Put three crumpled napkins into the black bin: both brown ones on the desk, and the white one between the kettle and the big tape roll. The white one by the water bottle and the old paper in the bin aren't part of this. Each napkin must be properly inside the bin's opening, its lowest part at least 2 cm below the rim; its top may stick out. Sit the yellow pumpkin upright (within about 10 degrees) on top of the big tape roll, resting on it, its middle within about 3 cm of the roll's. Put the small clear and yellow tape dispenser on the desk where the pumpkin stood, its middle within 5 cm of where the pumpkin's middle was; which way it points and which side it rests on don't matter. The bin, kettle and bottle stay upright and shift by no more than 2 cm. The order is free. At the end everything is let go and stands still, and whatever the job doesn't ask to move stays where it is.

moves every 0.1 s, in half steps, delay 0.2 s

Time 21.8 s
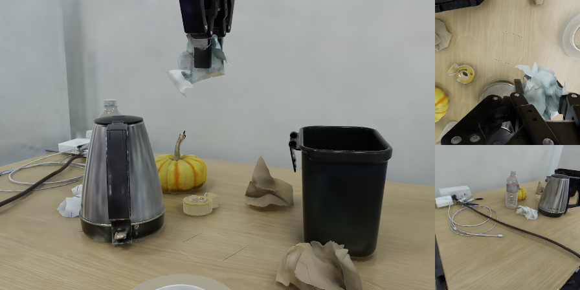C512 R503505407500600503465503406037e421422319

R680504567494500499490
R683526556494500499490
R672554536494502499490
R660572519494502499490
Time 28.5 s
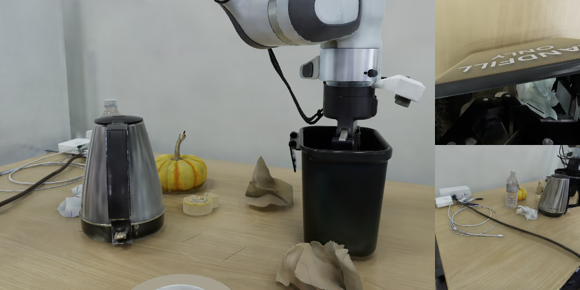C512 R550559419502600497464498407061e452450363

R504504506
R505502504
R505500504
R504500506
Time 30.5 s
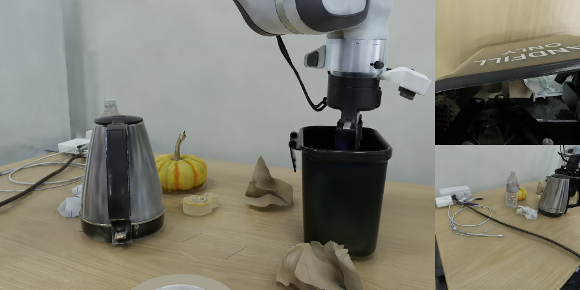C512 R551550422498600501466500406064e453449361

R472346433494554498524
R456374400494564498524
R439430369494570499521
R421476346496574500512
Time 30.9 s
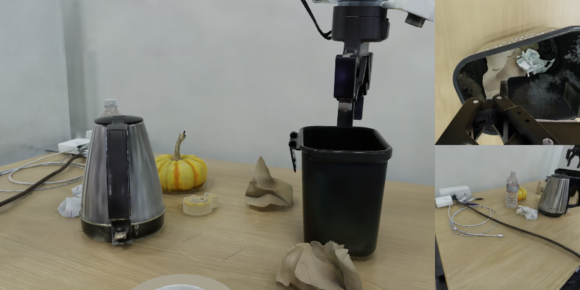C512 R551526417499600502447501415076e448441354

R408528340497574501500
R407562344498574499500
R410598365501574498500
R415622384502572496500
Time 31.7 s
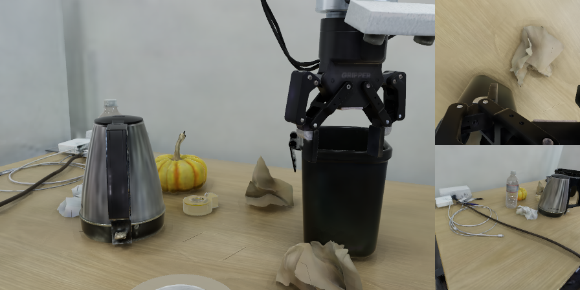C512 R537542380498600499404498473088e437428338

R479564493502514496500
R487534499502508494500
R492514503502504494500
R491504505502504494500
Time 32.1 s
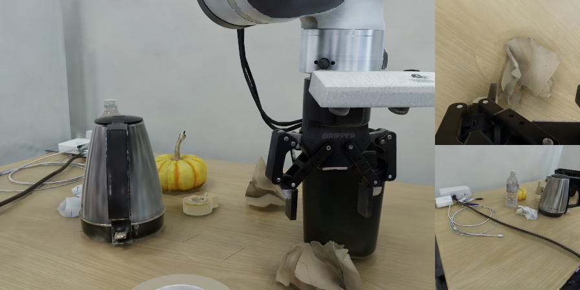C512 R533554377498600499401497484088e438429340

R489502504
R489502504
R488502502
R489500500
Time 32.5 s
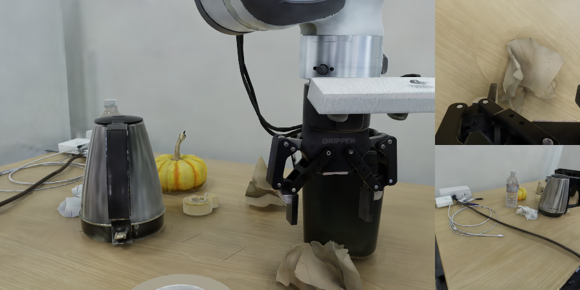C512 R534555378499600499401499485088e438429340

R491496496
R495492496
R498492495
R500494496
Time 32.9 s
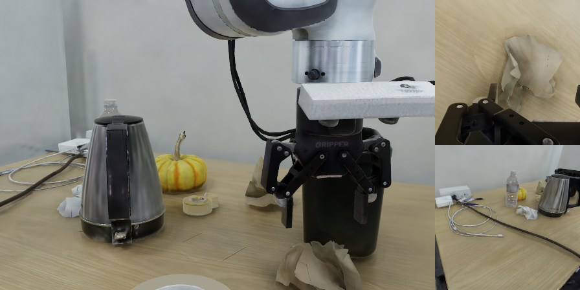C512 R532556378500600500401500486088e437429340

hold
hold
hold
R503502499
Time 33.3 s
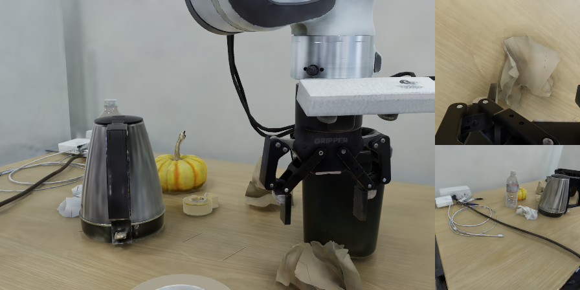C512 R532555378500600501401500486088e437428339

R503502499
R503502499
R503502499
hold
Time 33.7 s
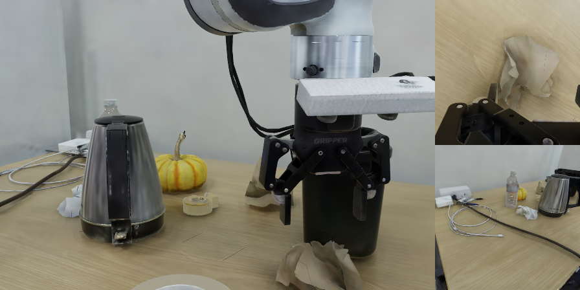C512 R532555378500600500401500485088e437428339

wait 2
R503532499
R504558500
R504576500
R505566504
R506560507
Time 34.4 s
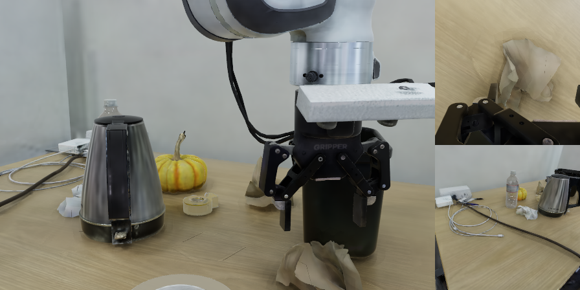C512 R532559377500600499401500486088e438430341

R506550507506496501500
R508544508506496501500
R506540507506496501500
R506536507506496501500
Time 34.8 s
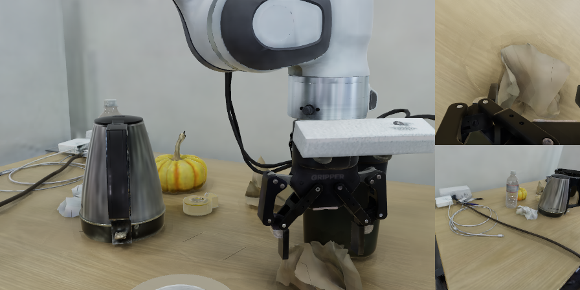C512 R532567377500600497401499487088e441432346

R505532509506498501500
R508528508506498501500
R508528508506498501500
R508528508506496501500
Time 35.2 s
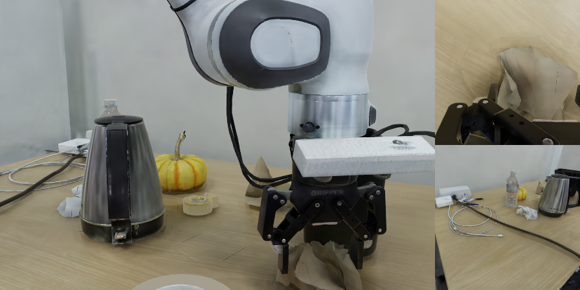C512 R532571377500600497401499487088e442434348

R508522508507496499500
R507518509507496499460
R507512509506496501460
R505508509506496501460
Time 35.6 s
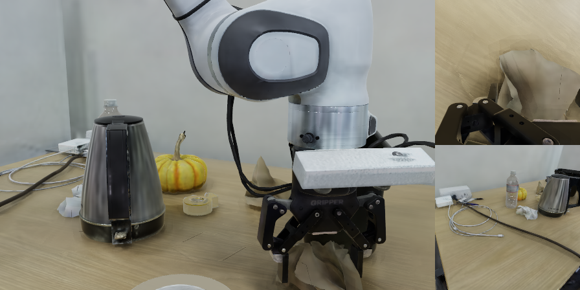C512 R532573376500600498401500487084e443435349

R505508509506498501460
R505508509506498501460
R504508506504498500460
R504506506502498501460
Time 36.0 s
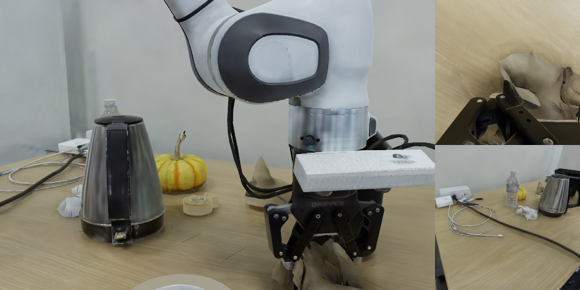C512 R532573377500600499401500486061e444435349

R502506505500498500460
R501506503
R501506503
R502506501
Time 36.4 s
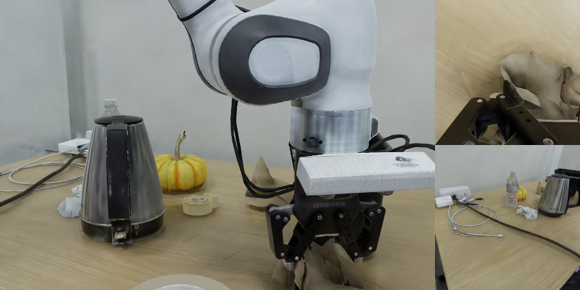C512 R532573377500600500401500485061e444435349

R500506500
R500504500
R500504500
R500504500
R500504500
R500504500
R499504497
R499504497
R499504497
R499504497
R499504497
R499504497
hold
R499504497
R499474497500498500490
R499444497500494500490
R497394492500474500490
R491346485499456502490
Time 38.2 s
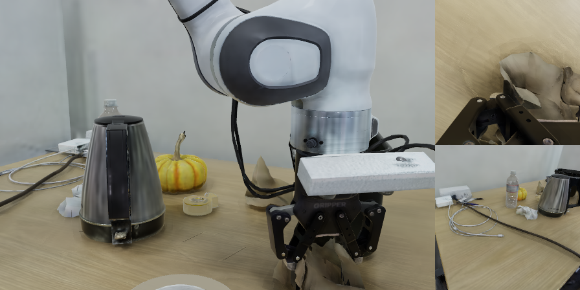C512 R533573378500600500401500485061e444435348

R486306483501444503490
R482286481501438503490
R484286491501436503490
R487294501501434503490
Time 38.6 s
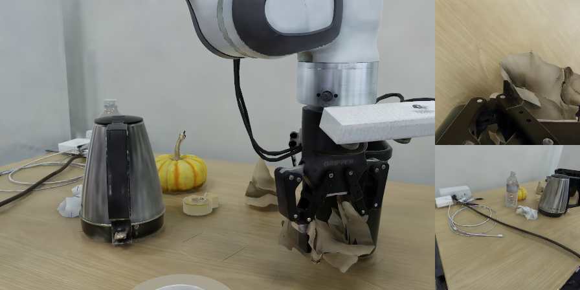C512 R535554379501600500408501461061e439430340

R501314527499434502490
R514330548497434501490
R531364579494434499490
R547392603491434500490
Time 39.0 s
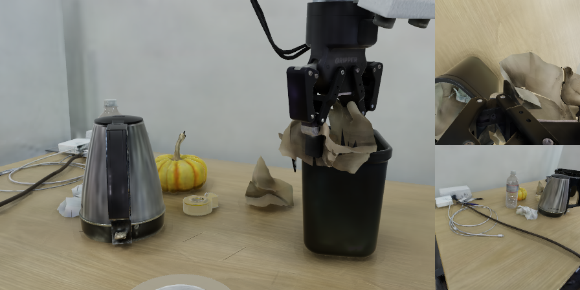C512 R536526384500600504426503433061e434425332

R561440625491434500490
R573478639491434500490
R577522634491438500490
R577550623490440502490
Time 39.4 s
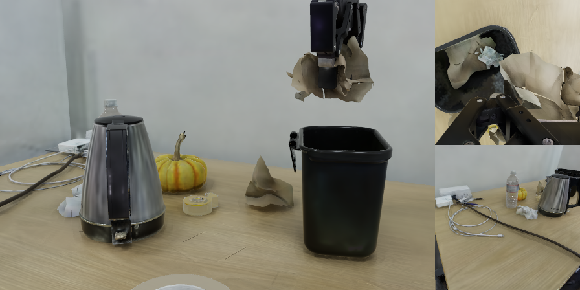C512 R541514403501600504454504412061e438430340

R564560584492454503490
R551558553493468501490
R535528520496482500490
R521496502497492501490
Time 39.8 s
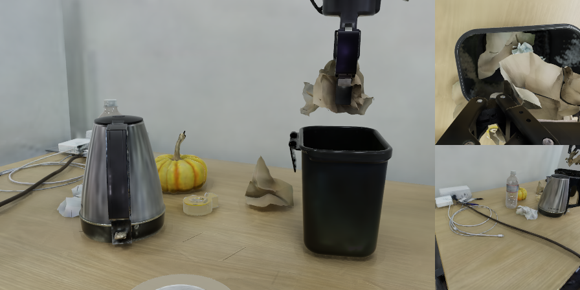C512 R549526421500600501479501402061e448440354

R513472495
R508464491
R503466488
R499470487
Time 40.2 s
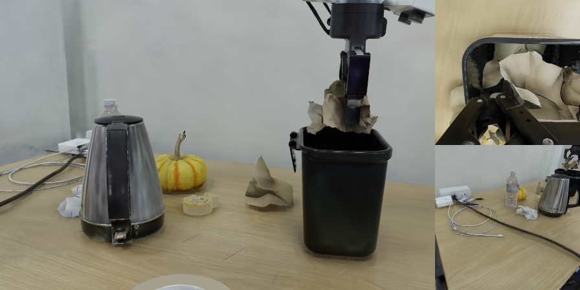C512 R552529422500600501483501401061e451445358

R498476488
R498482490
R497490492
R496494494
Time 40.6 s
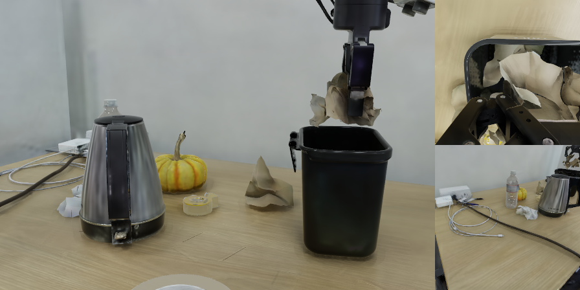C512 R552526422499600501483500402061e452445357

R496498494
R498500495
R498502495
R498502495
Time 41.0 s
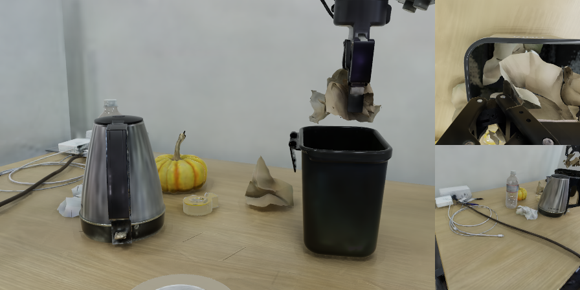C512 R552525422499600501483501402061e452445357

R498502495
R498502495
R498502495
R497502497
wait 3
